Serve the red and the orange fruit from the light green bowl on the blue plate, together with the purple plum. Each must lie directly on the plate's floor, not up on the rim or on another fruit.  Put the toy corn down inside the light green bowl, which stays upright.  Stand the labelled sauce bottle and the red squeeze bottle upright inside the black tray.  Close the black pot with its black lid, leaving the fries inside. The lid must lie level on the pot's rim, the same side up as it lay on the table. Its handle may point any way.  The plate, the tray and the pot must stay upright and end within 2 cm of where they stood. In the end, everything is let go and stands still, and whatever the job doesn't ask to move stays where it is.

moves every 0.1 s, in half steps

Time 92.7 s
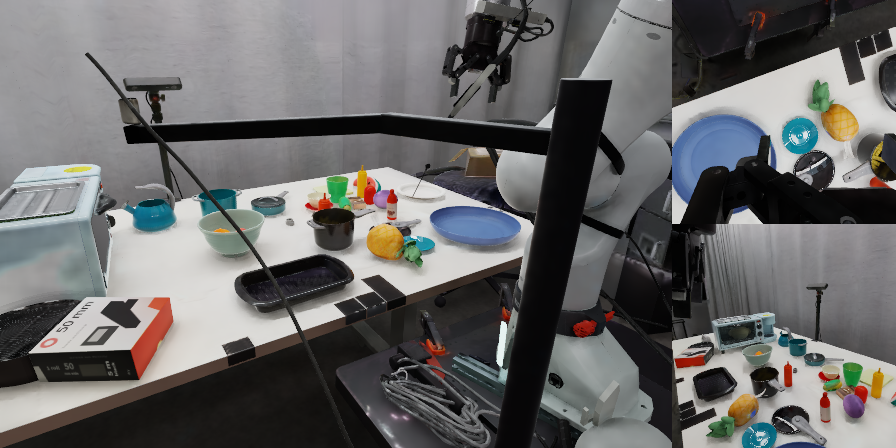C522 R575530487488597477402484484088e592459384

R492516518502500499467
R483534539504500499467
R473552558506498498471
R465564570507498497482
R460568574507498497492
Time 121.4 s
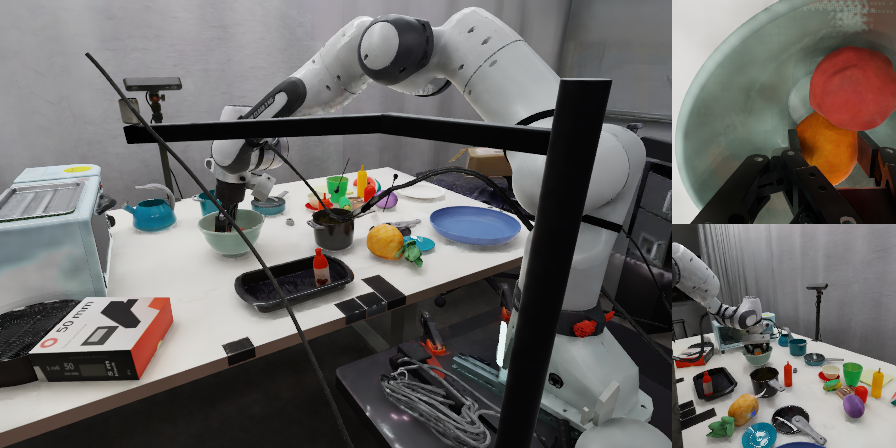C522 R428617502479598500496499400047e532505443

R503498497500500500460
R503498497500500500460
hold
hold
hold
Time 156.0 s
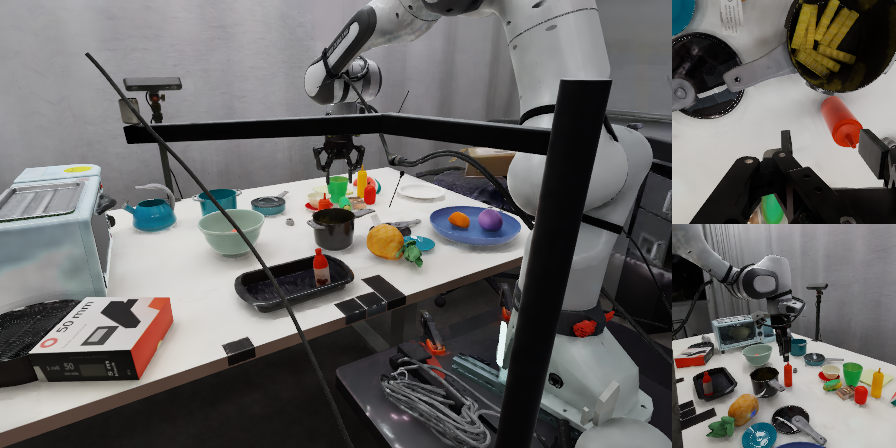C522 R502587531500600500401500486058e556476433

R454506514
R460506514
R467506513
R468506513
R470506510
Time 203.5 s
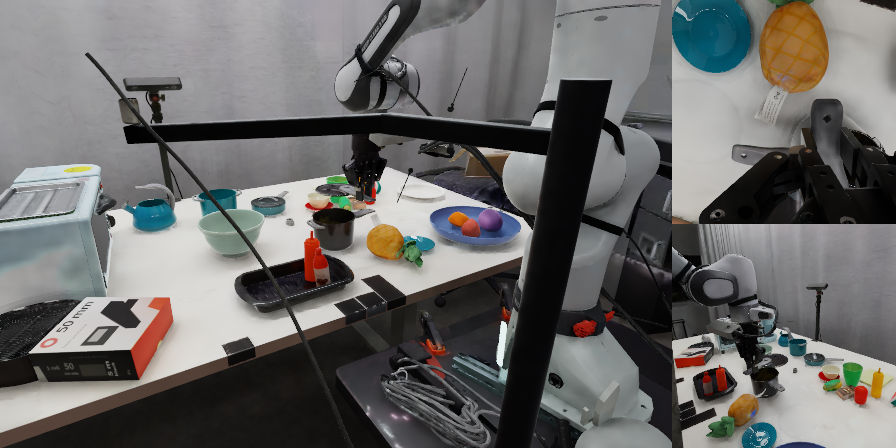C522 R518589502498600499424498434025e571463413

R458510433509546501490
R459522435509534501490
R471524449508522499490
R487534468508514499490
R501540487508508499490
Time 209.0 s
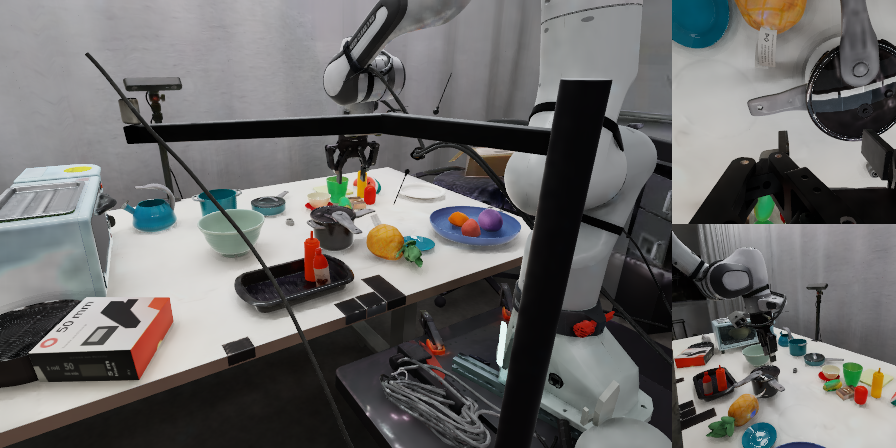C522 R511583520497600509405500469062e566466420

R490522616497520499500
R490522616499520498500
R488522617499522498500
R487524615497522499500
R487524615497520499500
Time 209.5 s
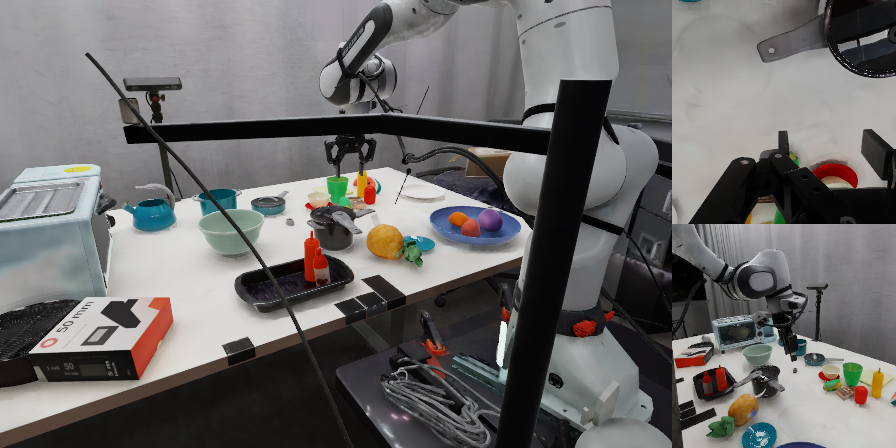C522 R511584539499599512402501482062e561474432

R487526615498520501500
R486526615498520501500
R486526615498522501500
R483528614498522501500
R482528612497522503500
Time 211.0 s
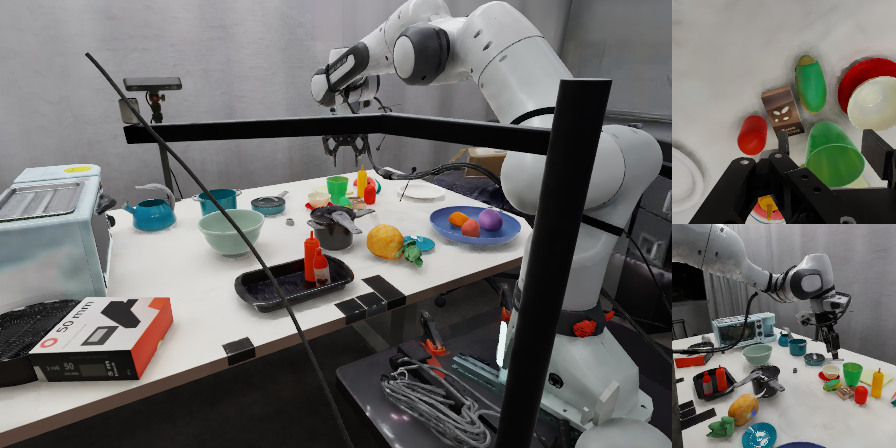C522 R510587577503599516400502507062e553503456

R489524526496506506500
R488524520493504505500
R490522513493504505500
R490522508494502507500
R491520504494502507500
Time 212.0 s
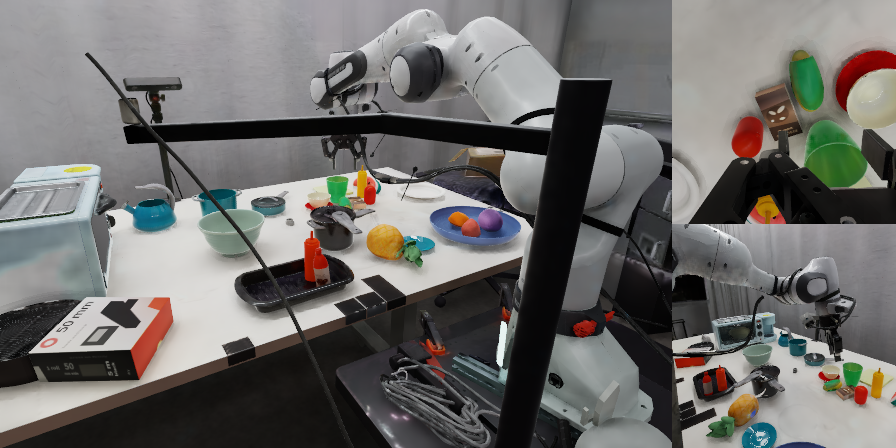C522 R509590579502599514401501510062e552510459

hold
hold
R499496498
hold
hold
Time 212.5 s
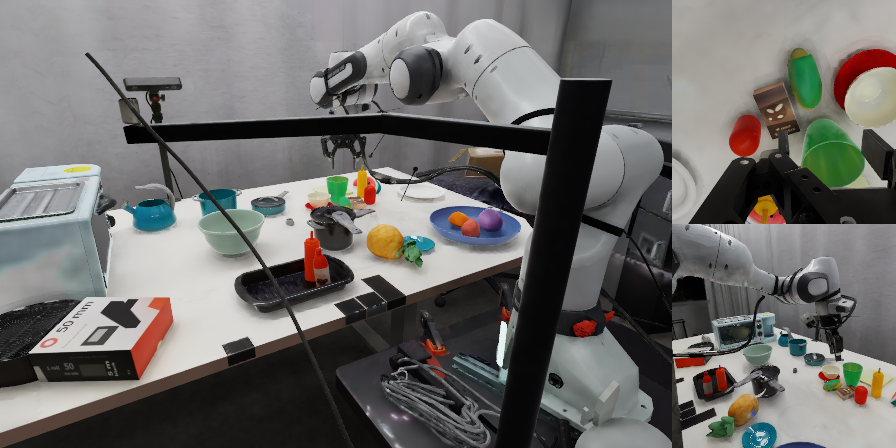C522 R509590580502599514400500509062e552511459

hold
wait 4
R504520483490496502500
R506538472481492501500
R507564469477490503500
R508582476480490504500
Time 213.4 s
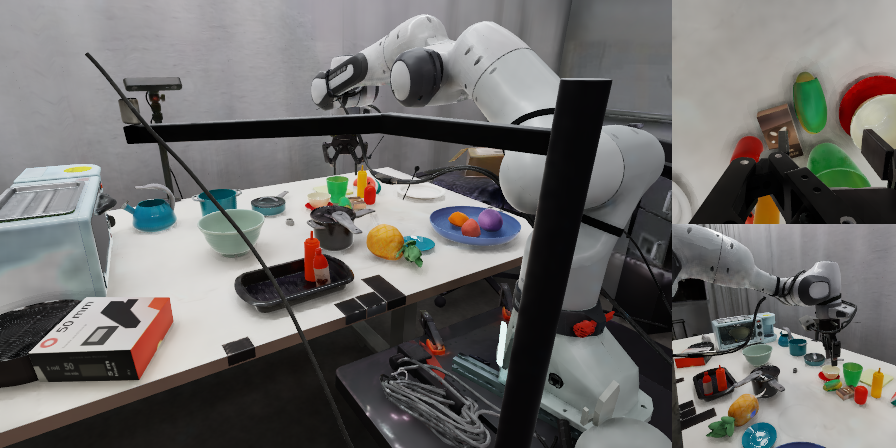C522 R510595575501600504400501505062e553513460

R504570488486492503500
R499576498494496502500
R497572503
R495570509
R493556514
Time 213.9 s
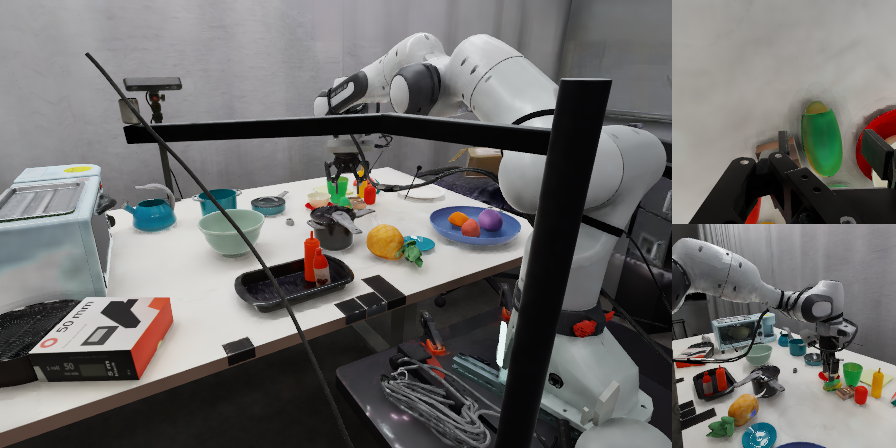C522 R511608572501600498400501503062e553519463

R493550516
R494540517
R492534518
R492530518
R492524518
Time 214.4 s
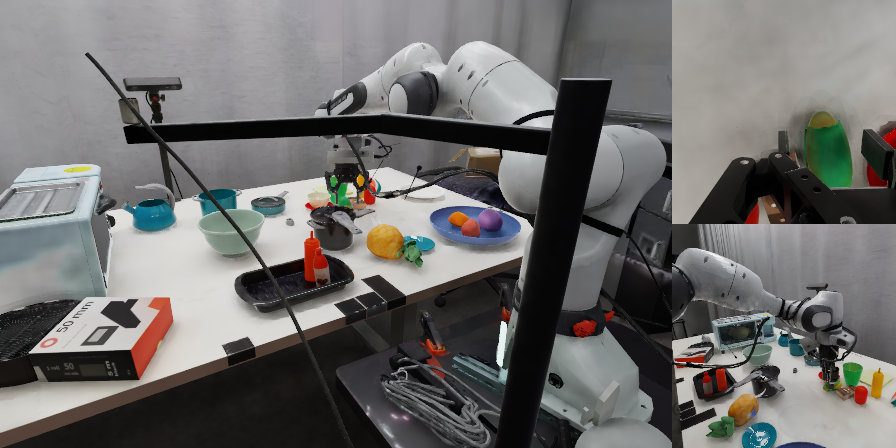C522 R511617571501600497400501503062e553523463

R492522518505500502500
R492522518505500502500
R492522518505500502500
R494522517505500502500
R494518517505500502500
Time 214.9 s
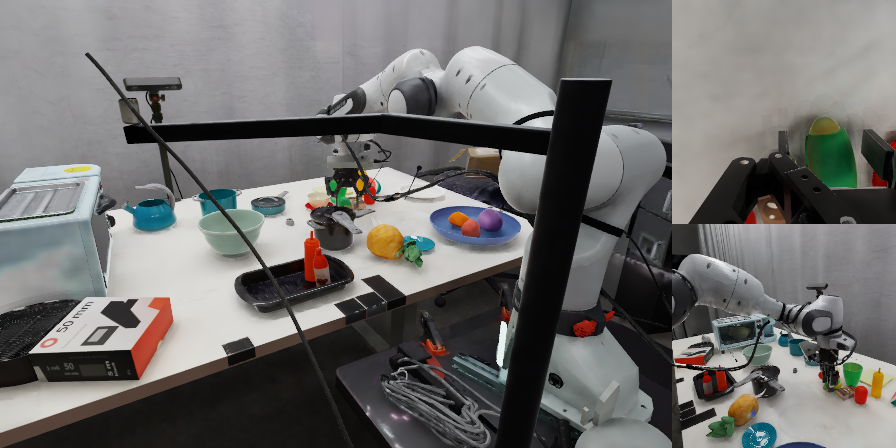C522 R511620571501600497400501503062e553525464

R494510517506500504500
R495506519506500504500
R495504519506502504500
R494502517507502502500
R494504517507502502500
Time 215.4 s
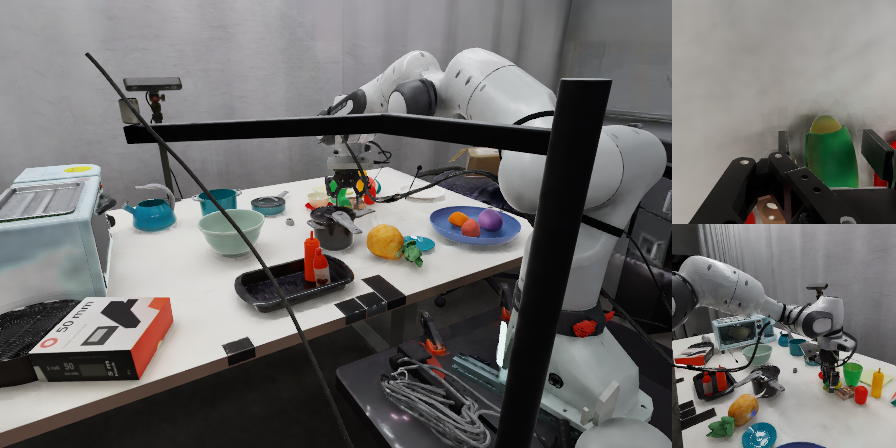C522 R511621572501600498400501503062e553526464

R494504513
R497504508
R498502505
hold
hold
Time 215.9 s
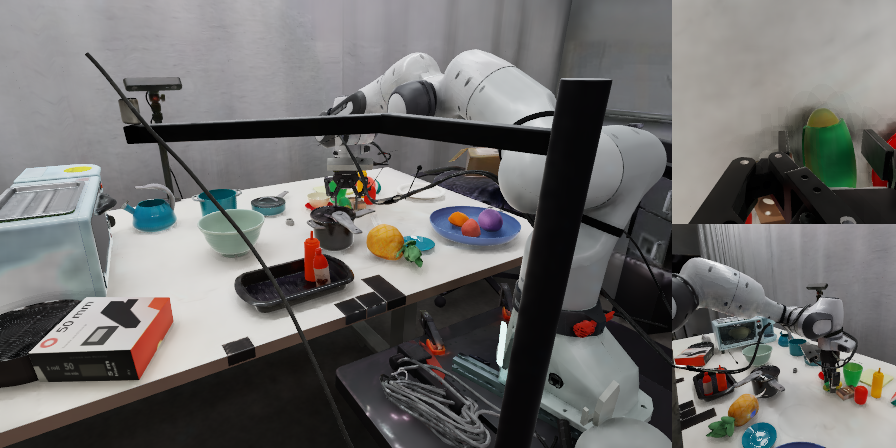C522 R510621574500600500400500503062e553527464

hold
hold
hold
hold
R501500497500500500460
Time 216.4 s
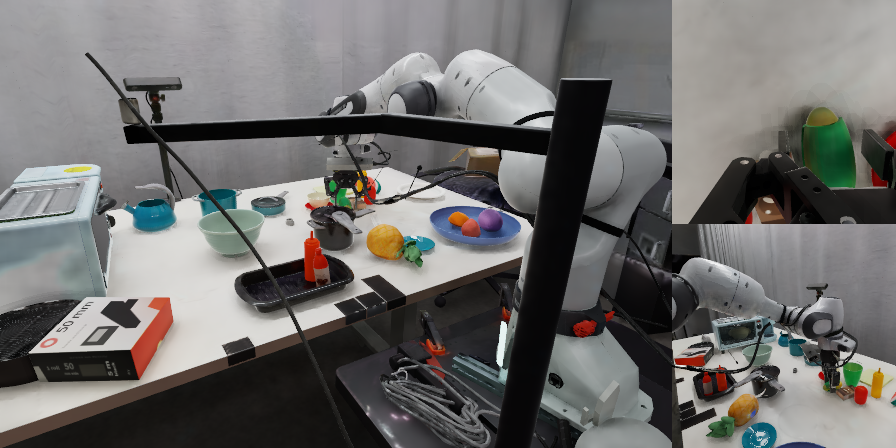C522 R510621574500600500400500503060e553527464

R501500497500498500460
R501500497500498500460
R501500497500498500460
R501500497500498500461
R501502497499498498464
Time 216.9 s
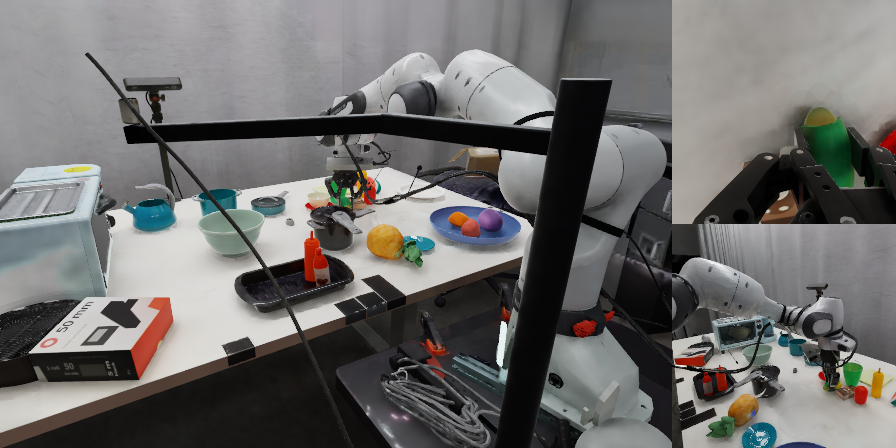C522 R510621574500600500400500503036e553527464

R501502497499498498464
R503502497499498498464
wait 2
R504502499
R504502499
R504480499
R504456499
R504426499
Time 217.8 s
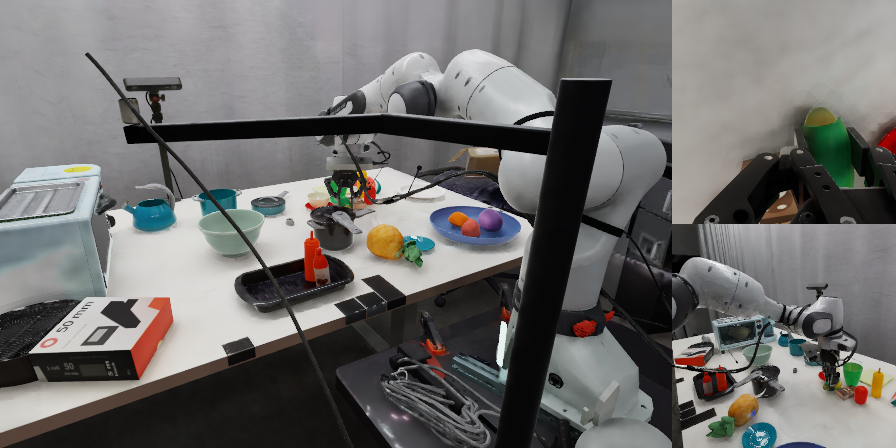C522 R510621574500600500400500503036e553527464

R506400498
R506382493
R508376493
R510388492
R510400492
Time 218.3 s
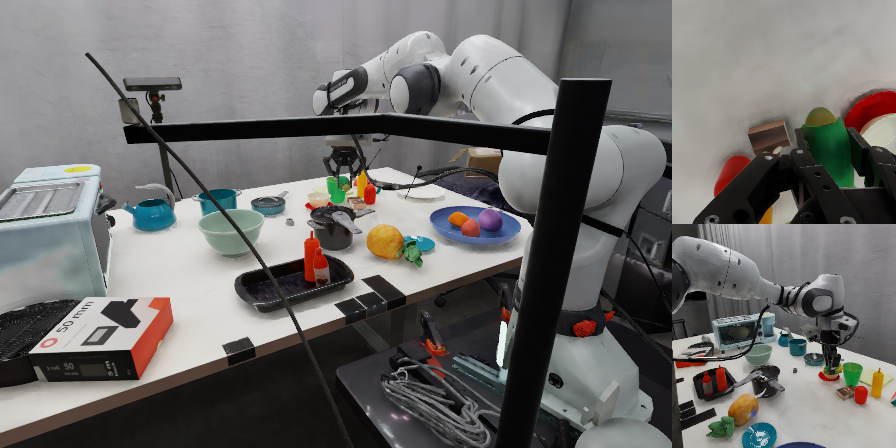C522 R509602575499600501400499502036e553519462

R510434494
R511460496
R509480496
R509486496
R509488496
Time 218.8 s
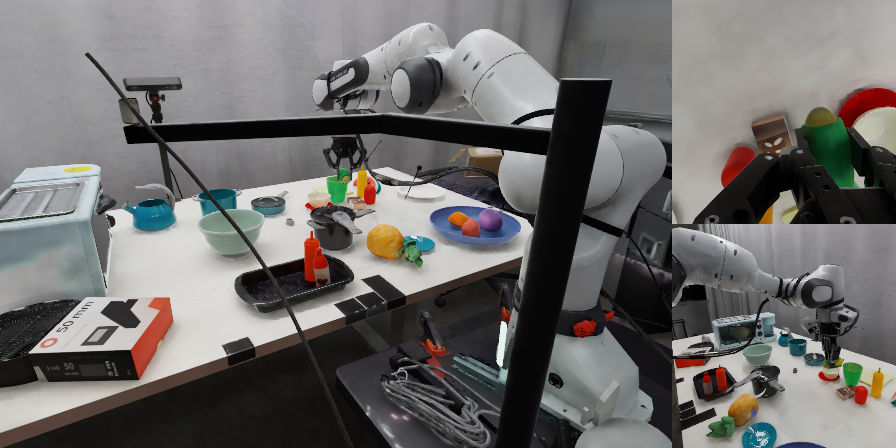C522 R509597574499600501400499502036e554516462

R510488498
R508486499
R504488500
R500490500
R500494500
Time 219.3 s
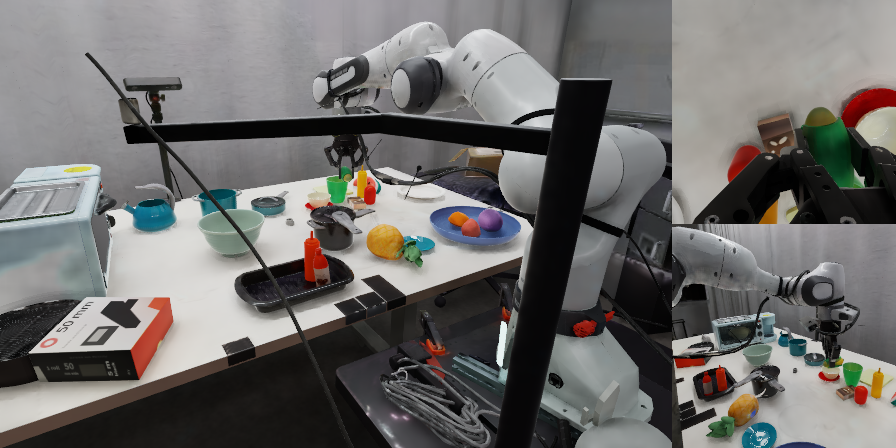C522 R510595574500600500400500502036e553516462

hold
hold
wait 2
R479500480
R461498462
R442496441
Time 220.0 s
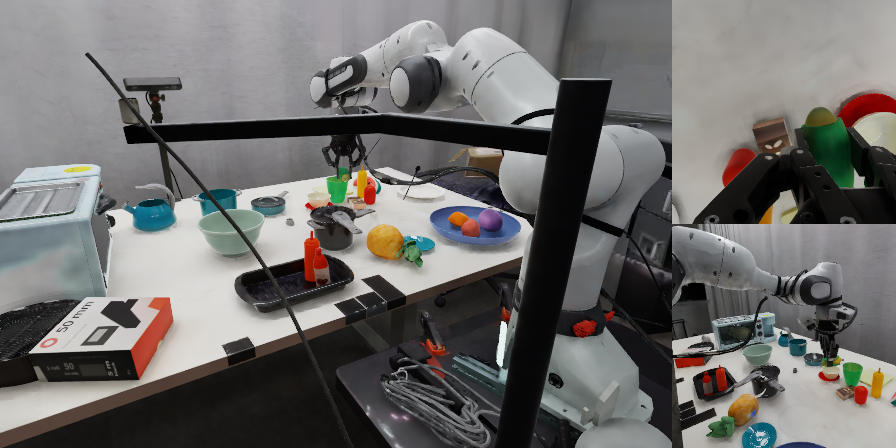C522 R507595571501600499400501501036e552515461

R433494430
R431494424
R454496439
R457496440
R456498438503506503490
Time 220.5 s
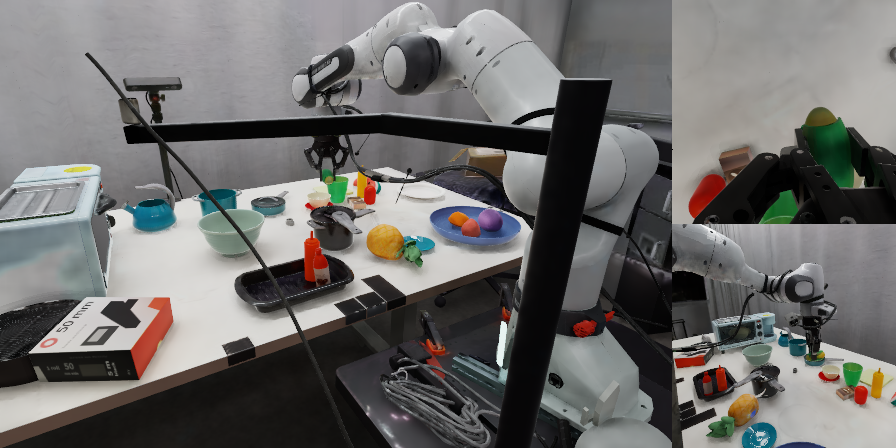C522 R495593560501600499400501501036e548506455

R447498433503506503490
R456498442
R452498439
R450496438
R443496432
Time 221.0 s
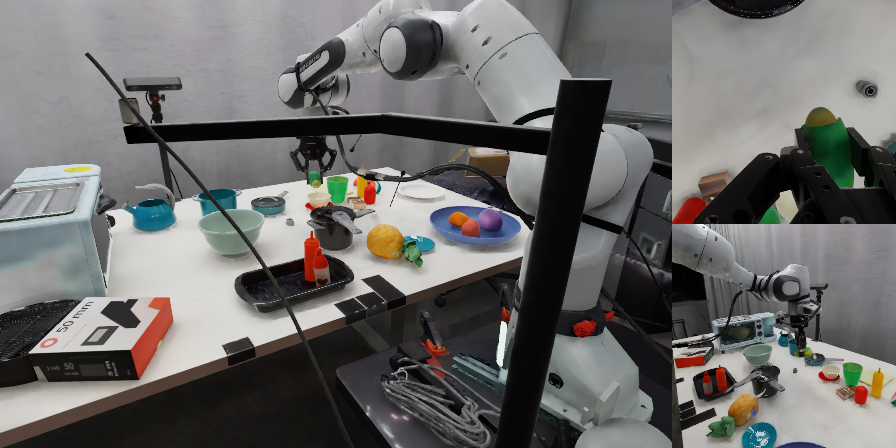C522 R485592549501600498400501502036e545500449

R453498446
R449498443
R446498440
R439496434
R450498445
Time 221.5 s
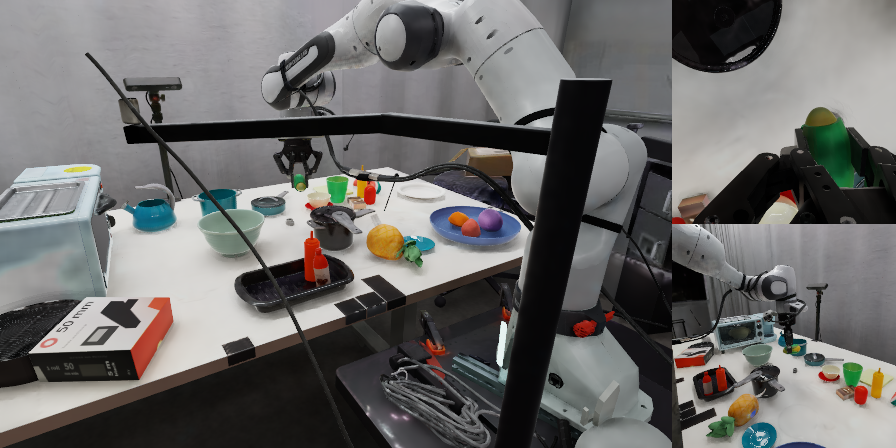C522 R475592538502600498400502502036e541496444

R447496443
R445496442
R438496436
R449498447
R446498444
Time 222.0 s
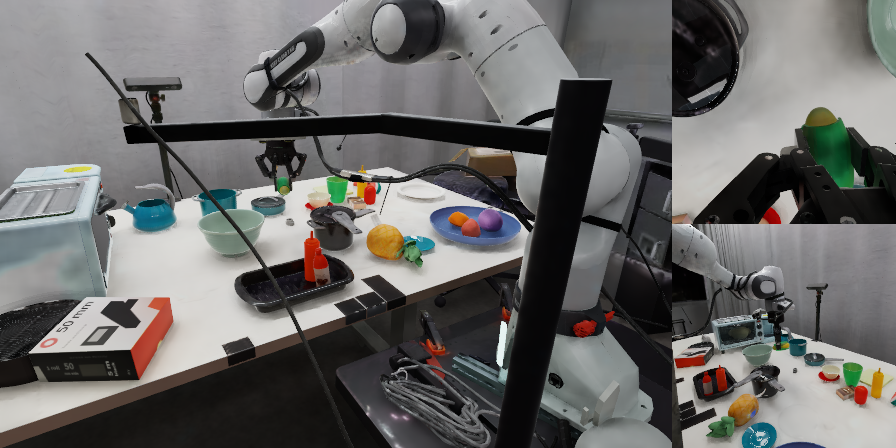C522 R464590527502600499400502502036e538493439

R443498443
R436496437
R447498448
R444498445
R443498443
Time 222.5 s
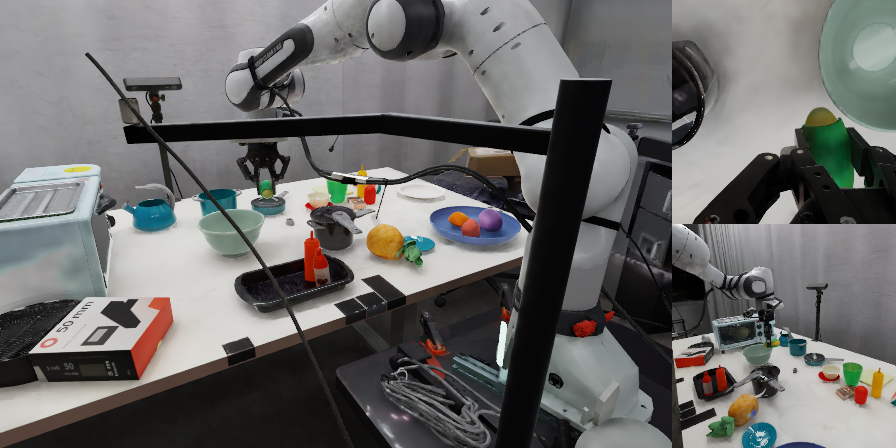C522 R454590517502600499400502502036e535492435

R436498437
R447498448
R444506447
R442512446
R435518440
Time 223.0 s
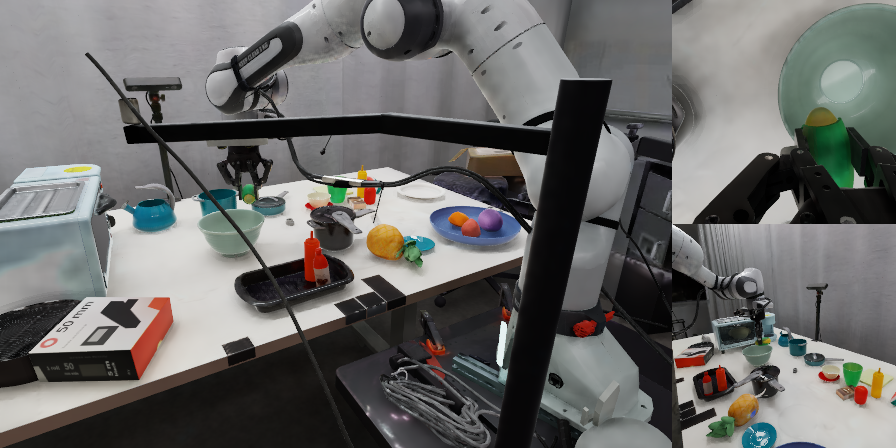C522 R445589507502600499400502502036e533492431

R445520453
R451546463
R457570474
R461592479502502506490
R469576487
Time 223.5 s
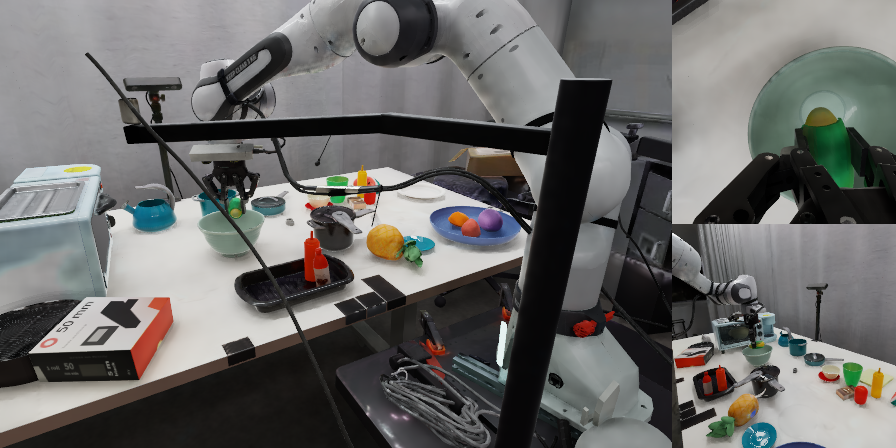C522 R438595498502600499400502502036e529494429

R476580494502504506490
R481584501502504506490
R484582502502504506490
R484580502502504506490
R484574502502504506490
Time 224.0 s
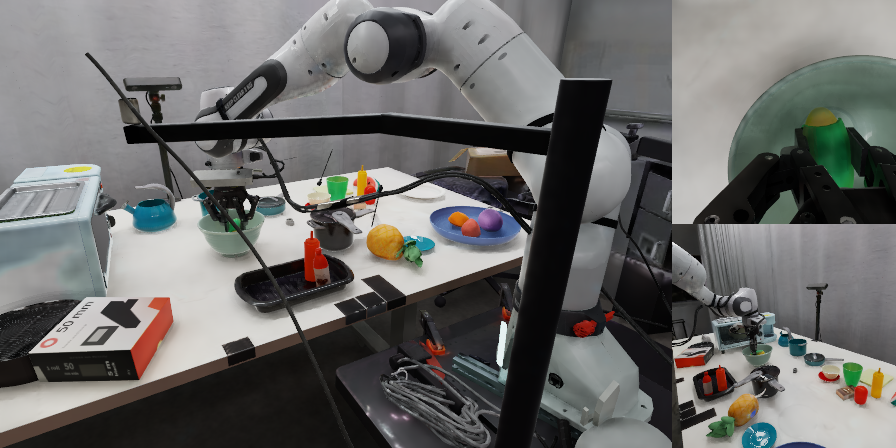C522 R437610497503600499400503501036e526500431

R484556502502504506490
R484540502502504506490
R484524502502504506522
R482514503502504506522
R482510503503504507522
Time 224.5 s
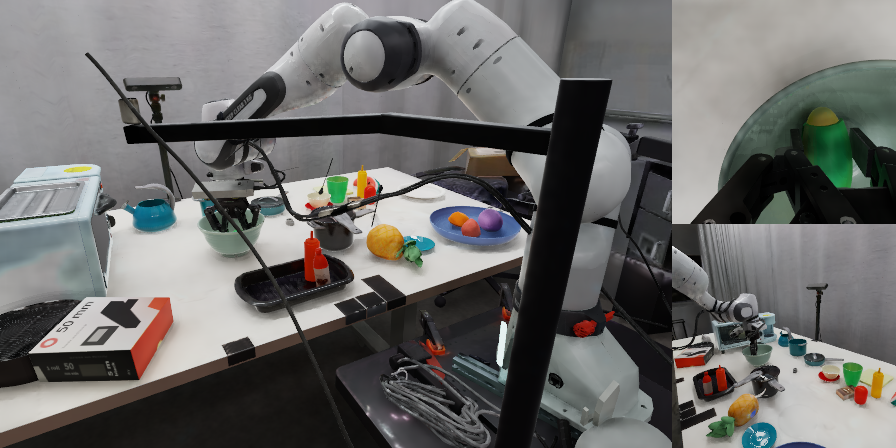C522 R437616497503600499400503502043e524503432

R482510503503504507513
R482510503502504506500
R484510502502504506500
R487510501
R492508501
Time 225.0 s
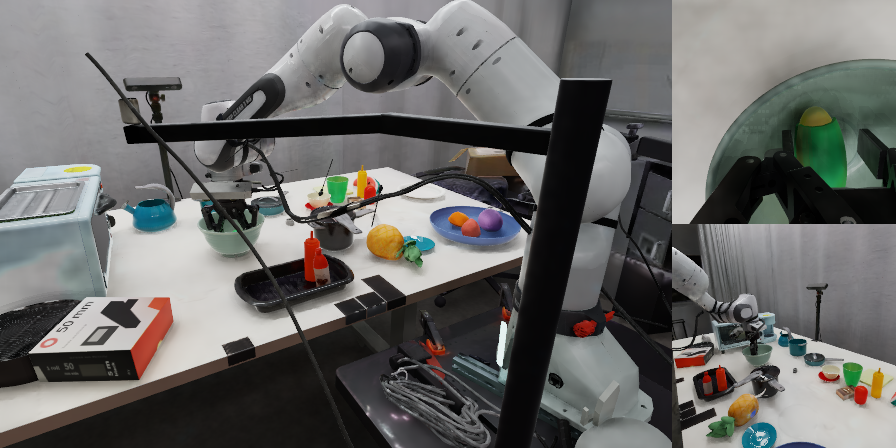C522 R435617497501600500400501503056e524504432

R496506501
hold
hold
hold
R500470500
R500444500
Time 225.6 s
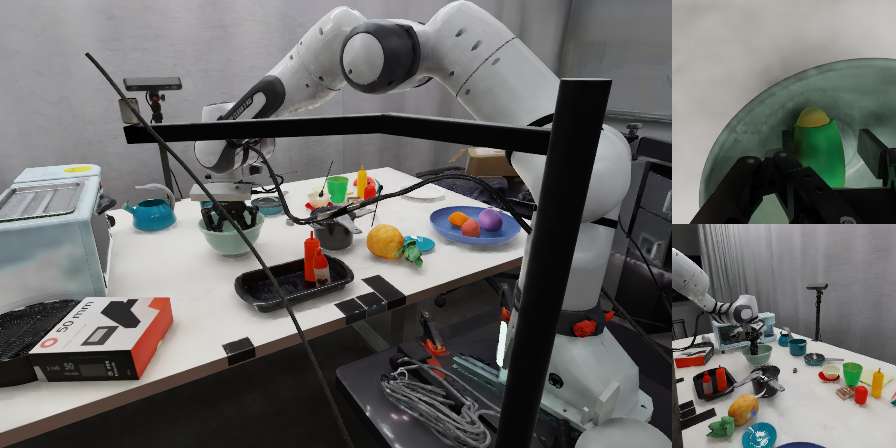C522 R434617498500600501400500503056e524503432

R501396497
R507358495
R512334491
R515324488496500495500
R516348487496500495500
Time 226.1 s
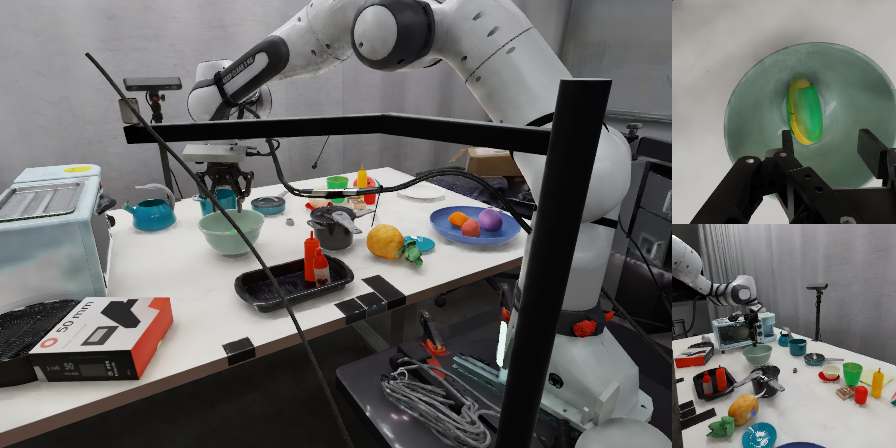C522 R433592499498600502400498503056e528495429

R516376487496500495500
R517426489496500495500
R515466490496498495500
R513490490496498495500
R512500491495498493500
